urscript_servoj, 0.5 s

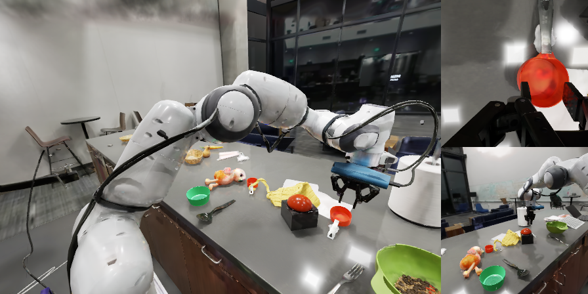R joints -6 39 -24 -80 22 113 -34, 666 -264 110, 2 8 -100, 0 100 8, 39. Camera -14 -341 543, 65 69 -33, 71 -70 -8
servoj([-0.0997, 0.6774, -0.4145, -1.3903, 0.3864, 1.9780, -0.5985])
rq_move(142)

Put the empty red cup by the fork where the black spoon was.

servoj([-0.1469, 0.7741, -0.4000, -1.2320, 0.3942, 1.8968, -0.5947])
rq_move(140)
